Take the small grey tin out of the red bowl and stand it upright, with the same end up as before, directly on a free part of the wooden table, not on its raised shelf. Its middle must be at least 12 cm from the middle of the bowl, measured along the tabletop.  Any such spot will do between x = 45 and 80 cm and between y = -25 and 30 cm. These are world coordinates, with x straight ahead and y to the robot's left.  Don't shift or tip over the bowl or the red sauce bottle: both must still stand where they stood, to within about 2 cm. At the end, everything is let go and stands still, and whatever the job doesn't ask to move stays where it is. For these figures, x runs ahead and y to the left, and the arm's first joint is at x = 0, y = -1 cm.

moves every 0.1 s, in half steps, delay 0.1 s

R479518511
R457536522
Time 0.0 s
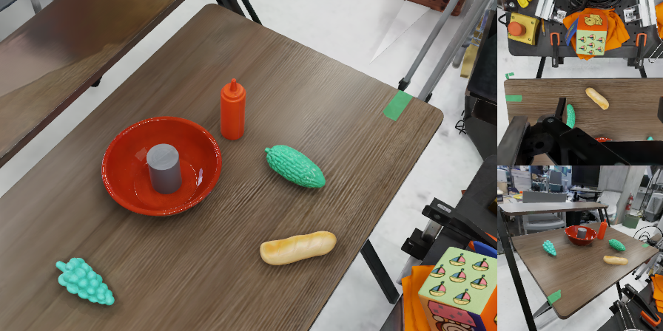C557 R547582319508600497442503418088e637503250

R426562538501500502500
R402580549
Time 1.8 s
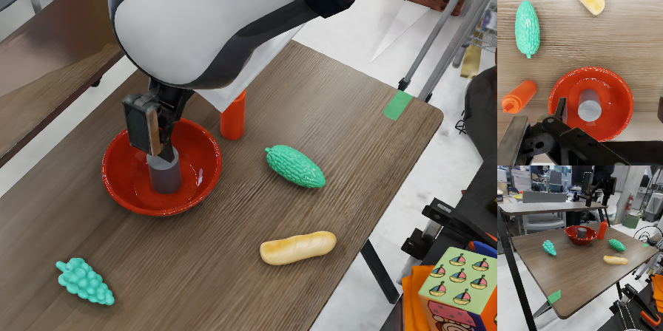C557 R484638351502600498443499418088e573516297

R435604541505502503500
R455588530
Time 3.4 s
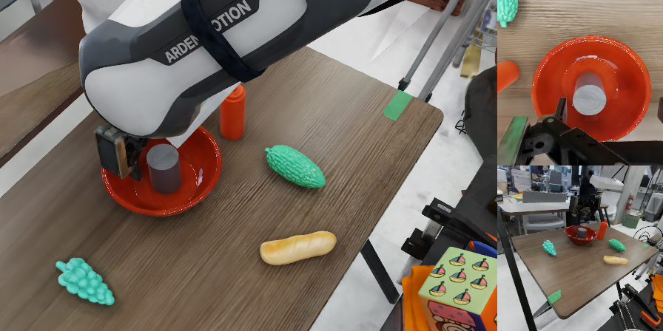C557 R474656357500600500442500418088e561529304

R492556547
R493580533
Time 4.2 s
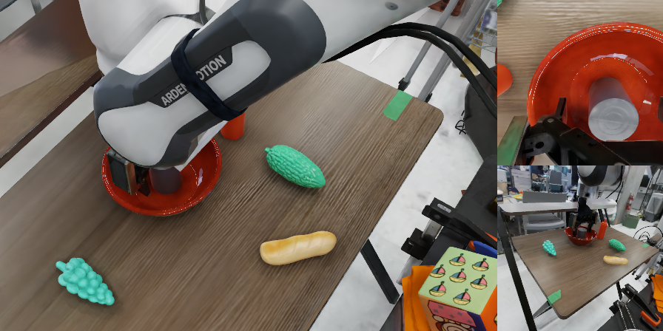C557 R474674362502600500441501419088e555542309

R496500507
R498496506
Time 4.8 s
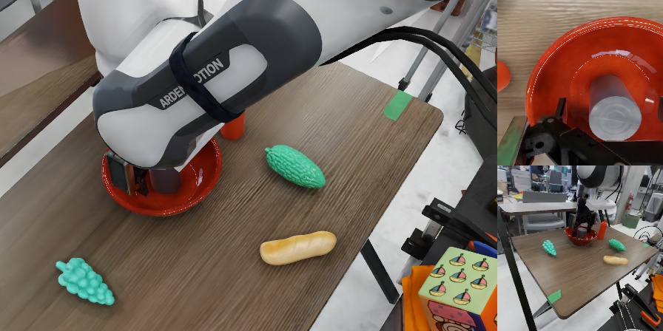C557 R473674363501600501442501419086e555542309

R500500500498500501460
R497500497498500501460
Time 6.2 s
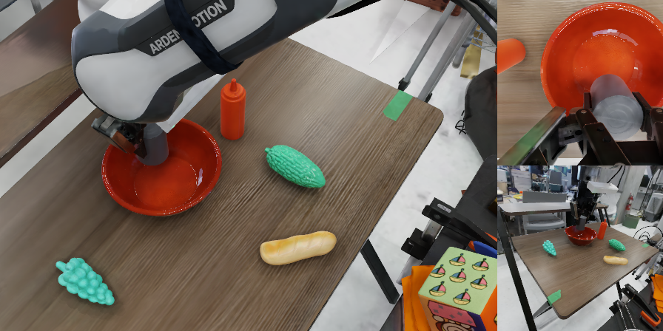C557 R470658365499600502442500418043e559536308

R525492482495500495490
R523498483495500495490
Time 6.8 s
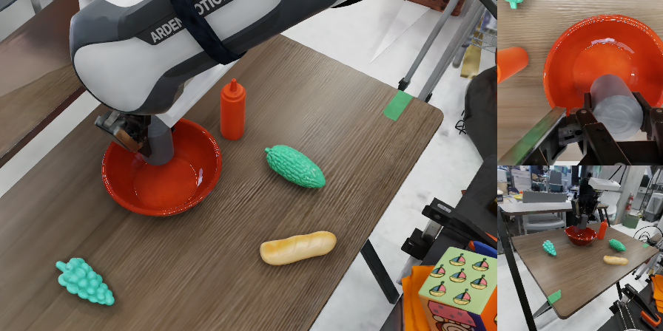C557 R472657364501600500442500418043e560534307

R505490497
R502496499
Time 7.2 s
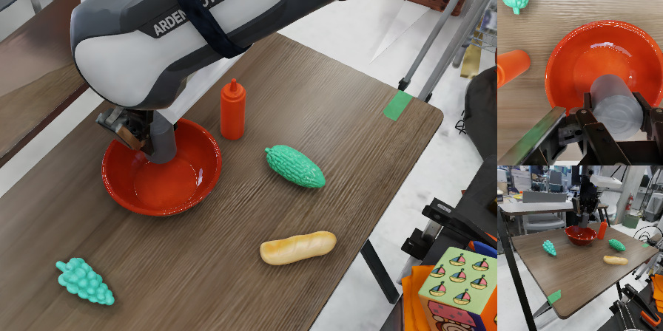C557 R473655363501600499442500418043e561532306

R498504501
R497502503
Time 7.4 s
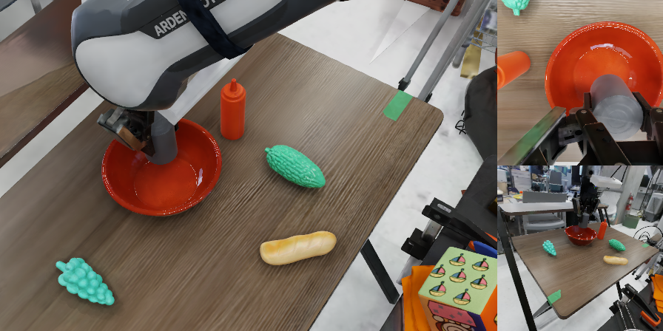C557 R473655363501600499442500418043e561532306

R497502503
R497502503
R497502503
R495502503
R495502503
R495502503
R495502503
R495502503
R495502503
R495502503
R503502474
R511502443
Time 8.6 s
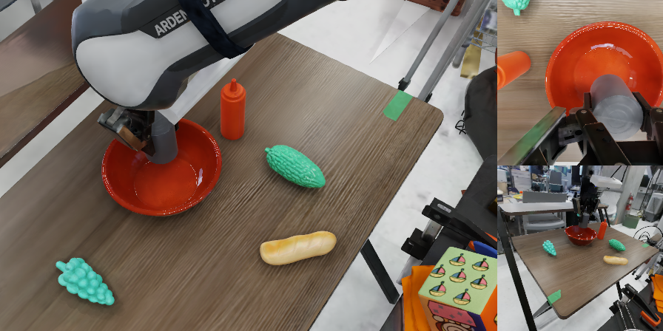C557 R473655363501600499442500418043e561532306

R523502403
R536498371
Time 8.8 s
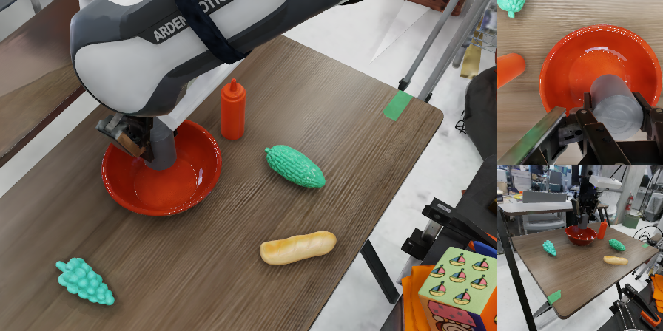C557 R473656359501600498443499418043e561532306

R546494355
R554492349506504502490
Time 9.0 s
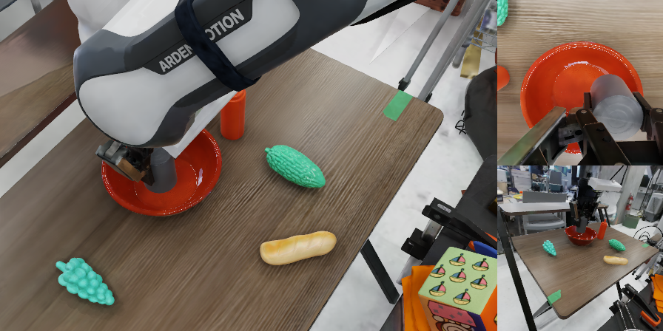C557 R474658351501600497444499417043e561529303

R555510368506506502490
R554532388506506502490
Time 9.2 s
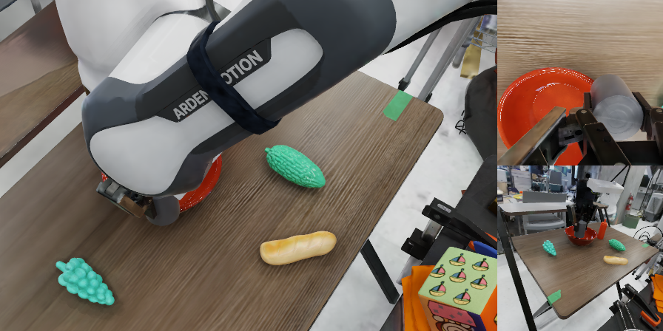C557 R476658339501600497444499417043e562525299

R546554427506506502490
R536568458506506502490
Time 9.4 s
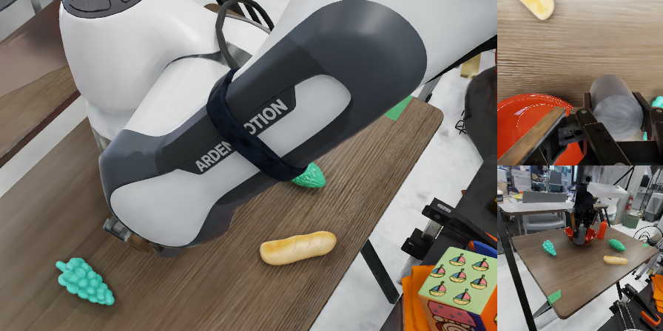C557 R479662329501600497444498417043e563523296

R527568484506504502490
R517566498506504502490
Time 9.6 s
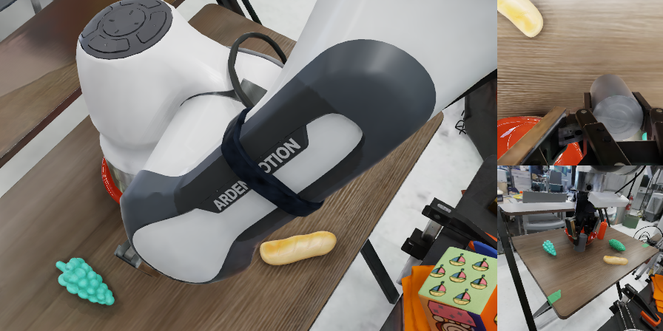C557 R481667326501600497443498418043e562524295

R509558504506504500490
R506548508506504500490
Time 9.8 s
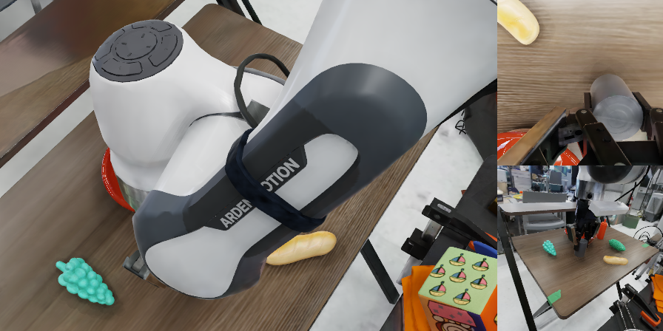C557 R482671326501600497443498418043e560525296

R502530509508504500490
R497514510508502502490
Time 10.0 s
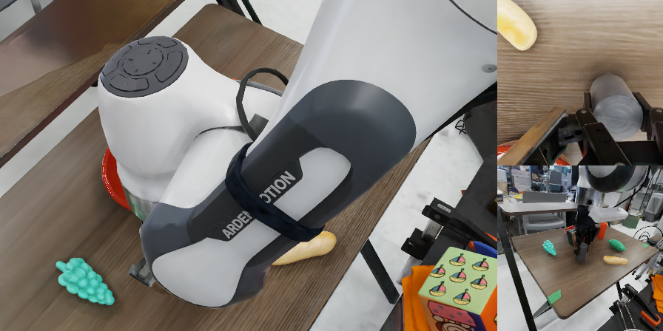C557 R483674326501600496443498418043e559527297

R495506511508502502490
R497502510508502502490
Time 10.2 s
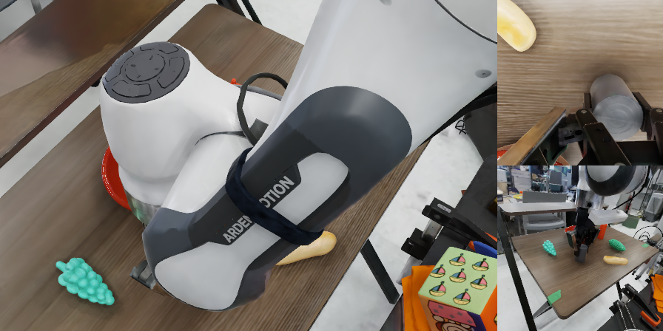C557 R482675326501600497443498418043e559528297

R497504510508502500490
R500504508506502500490
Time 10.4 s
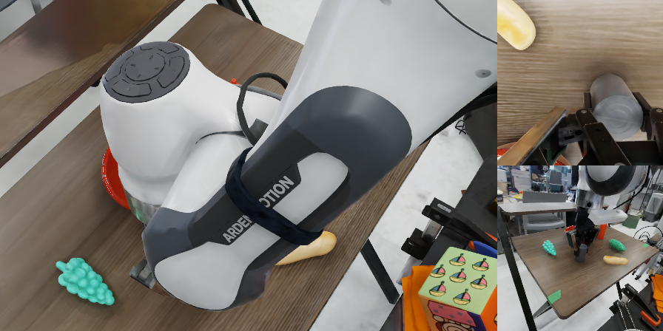C557 R482675326501600497443498418043e559528297

R500504506506502500490
R499502502
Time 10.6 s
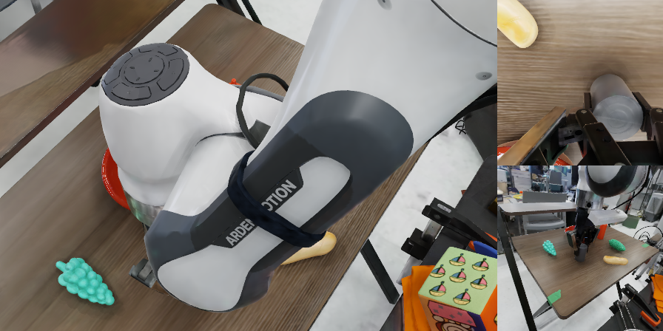C557 R482675327501600499443499418043e558528297

hold
hold
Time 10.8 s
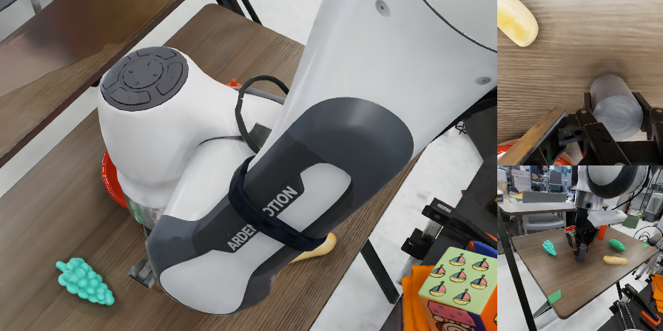C557 R482675327501600500442501418043e558528296

R502500501500502500540
R504500501500500500540
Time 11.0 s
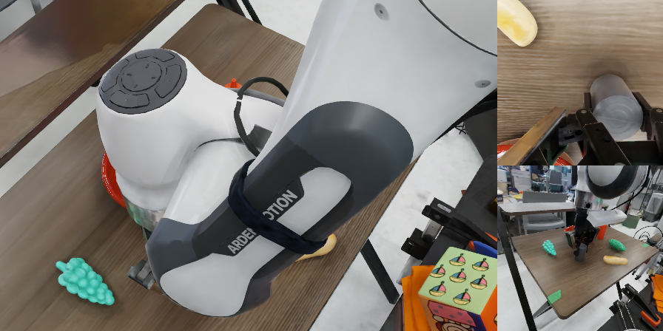C557 R482675327501600500442501418043e558528296

R504500501498500499540
R502500499498500499537
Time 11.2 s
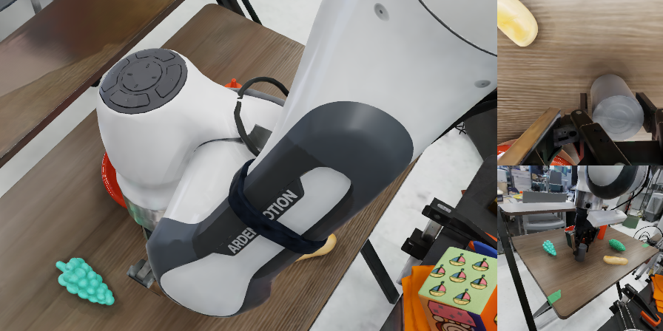C557 R482676327501600500442501419060e558528296

R502496499498500501528
R502492499498500501519
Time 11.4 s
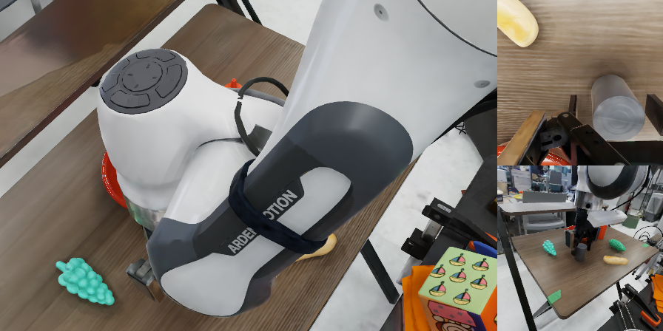C557 R482676327501600500442501419074e558528296

R502448499498500501509
R502404499
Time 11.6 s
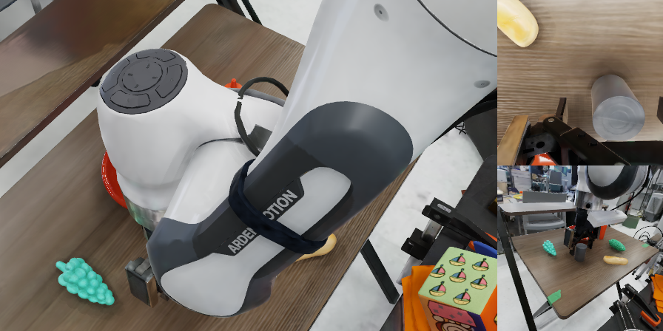C557 R482675327501600500442501419088e558528296

R502364499
R512338493
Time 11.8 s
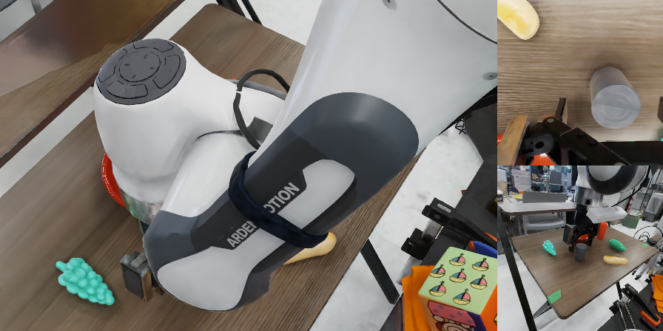C557 R480669329499600502442501419088e561525295

R520372487
R526418480495500497500
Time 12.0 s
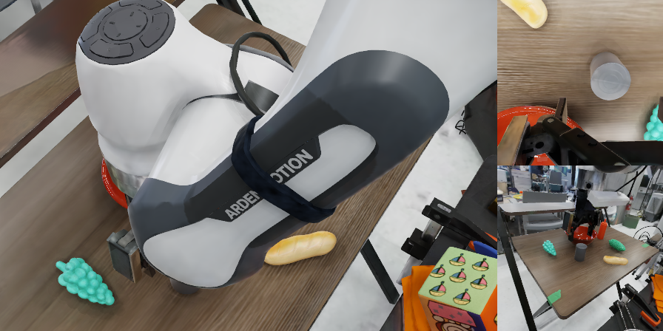C557 R479657330499600503442501419088e565520293

R528462479493498496500
R526490480493498494500
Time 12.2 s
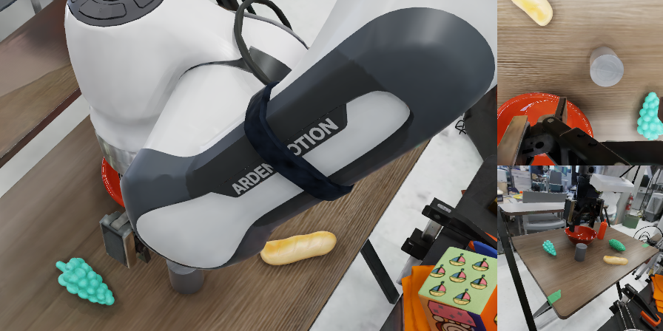C557 R479653329498600503442502419088e567517291

R521496483493498494500
R517494484493498496500
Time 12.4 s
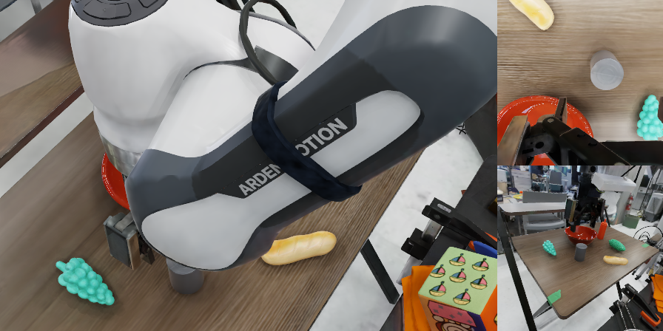C557 R481654329500600503442502419088e568517291

R511490488494500498500
R508488494
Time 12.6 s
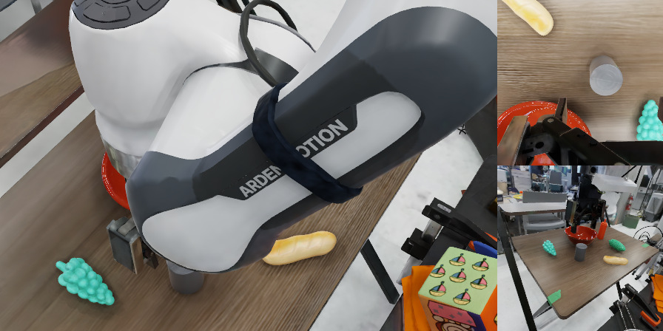C557 R481654328500600501442501419088e568517291

R507488498
R504492499
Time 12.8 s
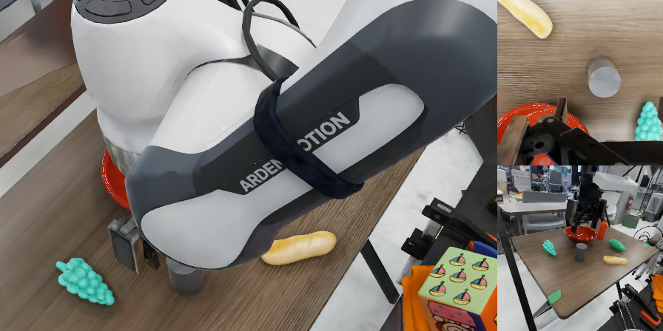C557 R482653327500600500441501419088e568516291

R502496499
hold
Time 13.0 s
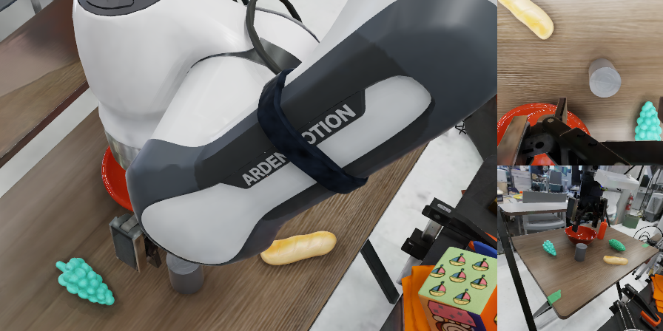C557 R482652327500600500442500419088e569516291

hold
R498504499
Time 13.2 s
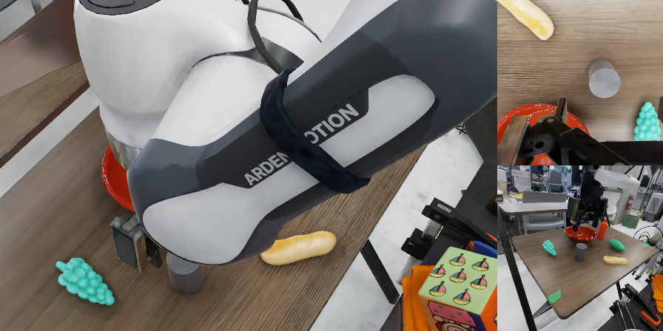C557 R482652327500600500442500419088e569516291

R498502501
R498502501
R498502501
R496502501
R498502501
R498502501
R496502501
R496502501
R496502501
R498502501
R496502501
R496502501
R496502501
R498502501
R496502501
R496502501
R498502501
R496502501
R496502501
R498502501
hold
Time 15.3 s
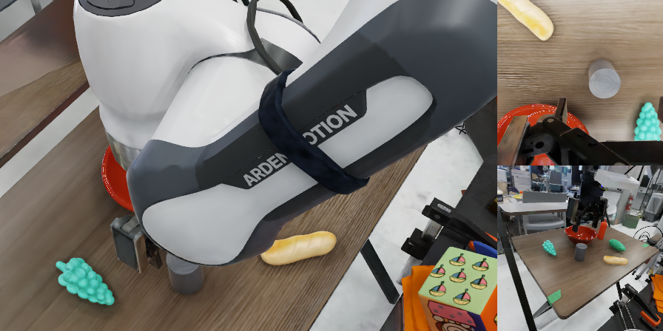C557 R482653327500600500442500419088e569516291

done
